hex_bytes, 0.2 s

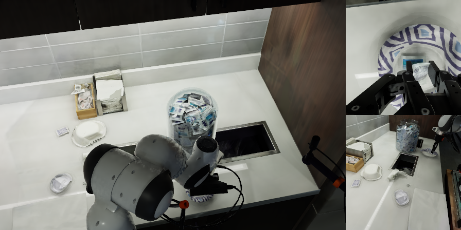R 104 1281 694, -1 100 9, -100 0 -9, 29. Camera 1322, 0 77 64, 100 0 0

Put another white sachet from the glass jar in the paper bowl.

800800800800800800FEE
